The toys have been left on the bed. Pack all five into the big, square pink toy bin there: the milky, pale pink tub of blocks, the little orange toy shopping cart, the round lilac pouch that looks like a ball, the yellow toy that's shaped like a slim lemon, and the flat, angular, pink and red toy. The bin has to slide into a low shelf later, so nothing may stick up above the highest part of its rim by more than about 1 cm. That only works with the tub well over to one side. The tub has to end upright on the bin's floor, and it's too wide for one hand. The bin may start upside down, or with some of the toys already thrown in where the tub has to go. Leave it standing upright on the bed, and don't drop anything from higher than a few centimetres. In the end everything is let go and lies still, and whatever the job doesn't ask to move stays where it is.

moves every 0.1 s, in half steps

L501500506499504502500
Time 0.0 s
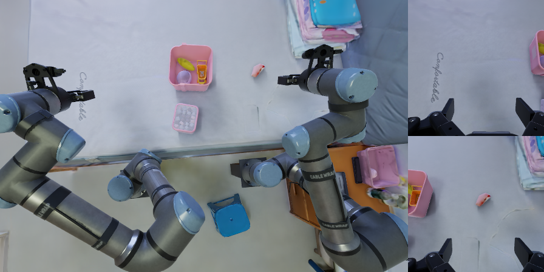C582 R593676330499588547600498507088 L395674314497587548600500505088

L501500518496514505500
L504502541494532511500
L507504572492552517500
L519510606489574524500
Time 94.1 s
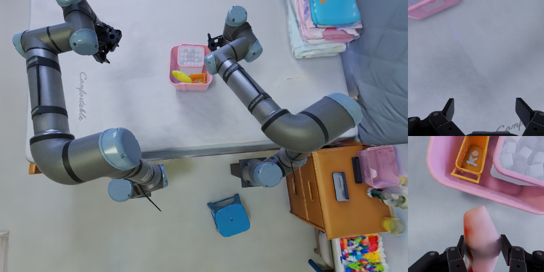C582 R536739380500600500476500597054 L406713373500600500458500409088

R341492431500548500490
R353492431500544500490
R368492435500540500490
R386494438500536500490
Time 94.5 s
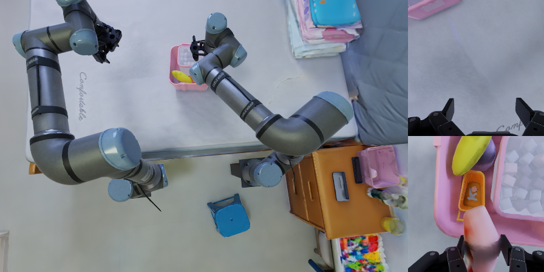C582 R518738372500600500495500600054 L406713373500600500458500409088

R404494445500530500490
R423496455500524500490
R445498467500518500490
R466498478500512500490
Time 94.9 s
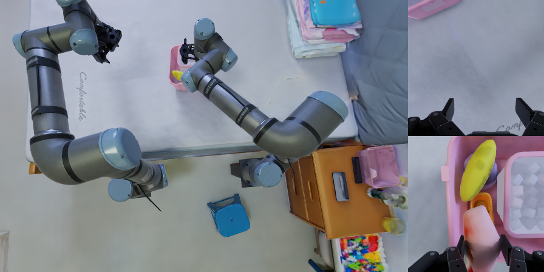C582 R508737367500600500506500600054 L406713373500600500458500409088

R480500487500508500490
R491500493
R495500496
hold
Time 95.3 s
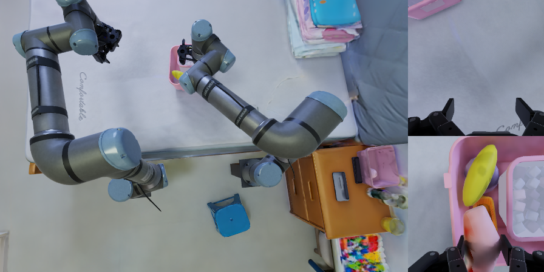C582 R506737365500600500508500600054 L406713373500600500458500409088

hold
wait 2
R502512501
R502524501
R503536502
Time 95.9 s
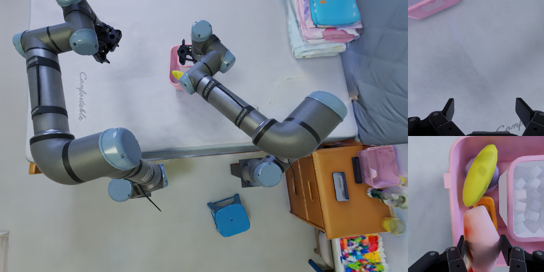C582 R506738365500600500509500600054 L406713373500600500458500409088

R502544504
R503544502
R503544502
R503546502
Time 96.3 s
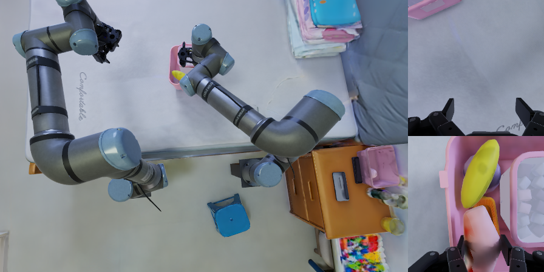C582 R506743365500600500509500600054 L406713373500600500458500409088

R503548502
R502550504
R500546503
R500540503
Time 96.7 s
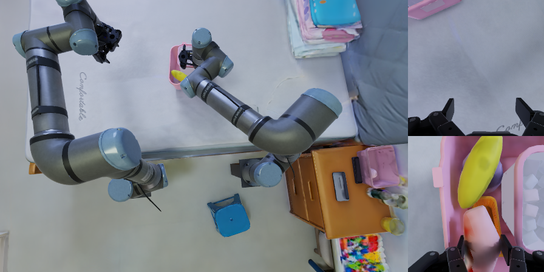C582 R506748366500600500509500600054 L406713373500600500458500409088

R502536501
R502528501
R502524501
R502518501500502500514
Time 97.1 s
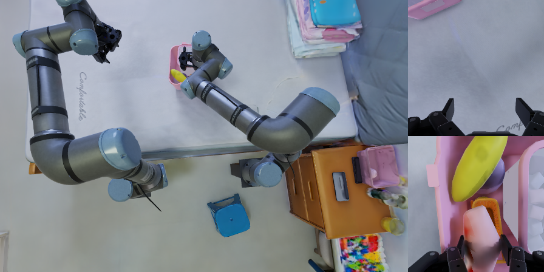C582 R507752366500600500509500600054 L406713373500600500458500409088

R502512501500502500509
R502508501500502500509
R502506501500502500509
R502504501500500500508
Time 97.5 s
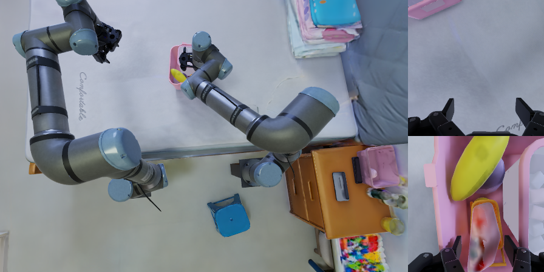C582 R507752366500600500509500600063 L406713373500600500458500409088

R502504501
hold
hold
hold
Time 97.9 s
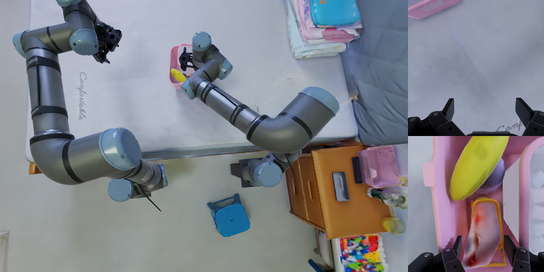C582 R507753366500600500509500600062 L406713373500600500458500409088

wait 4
R500480500
R500460500
R500416500500500500507
R499374502500500500507
R499344502500500500516
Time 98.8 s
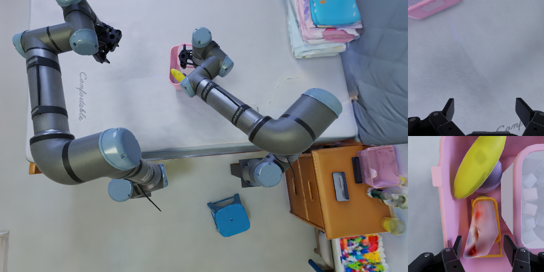C582 R507745366500600500509500600065 L406713373500600500458500409088

R500324500500500500516
R500360500500500500519
R500354500500500500518
R501348498500500500511
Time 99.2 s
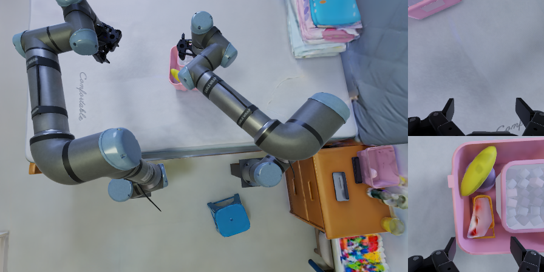C582 R507727366501600500509500600082 L406713373500600500458500409088

R500380500500500500509
R501412498
R501446498
R501470498
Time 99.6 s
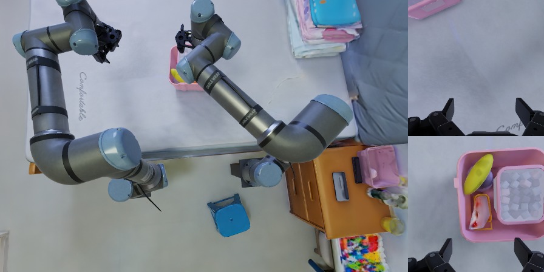C582 R507716366501600499509501600087 L406713373500600500458500409088

R500484500
R500490500
R500494500
hold
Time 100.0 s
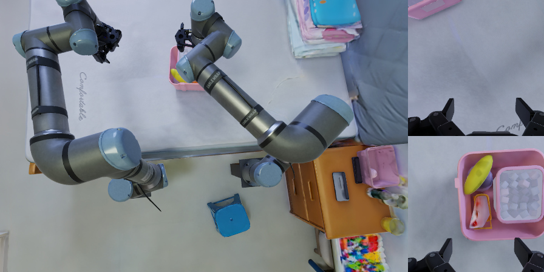C582 R507714366501600500509500600087 L406713373500600500458500409088

hold
hold
hold
hold
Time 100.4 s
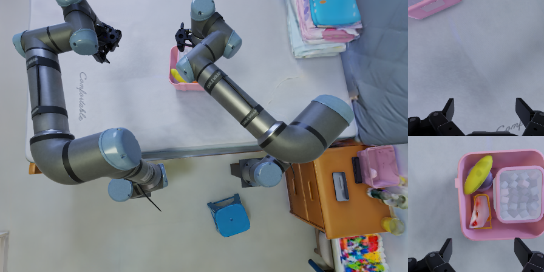C582 R507714366500600500509500600087 L406713373500600500458500409088

hold
hold
hold
hold
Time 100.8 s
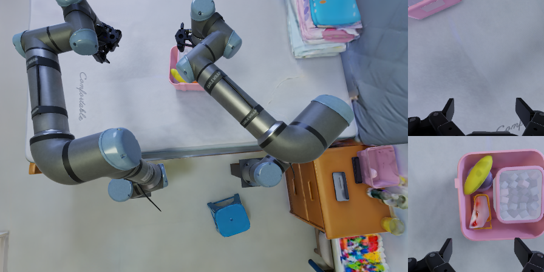C582 R507714366500600500509500600087 L406713373500600500458500409088

hold
hold
hold
hold
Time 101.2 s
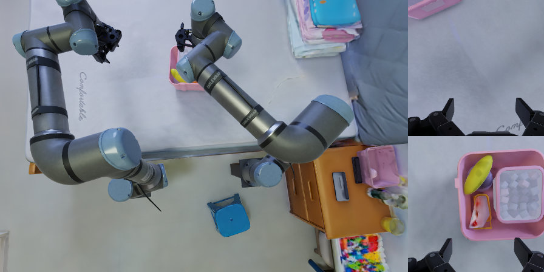C582 R507714366500600500509500600087 L406713373500600500458500409088

done
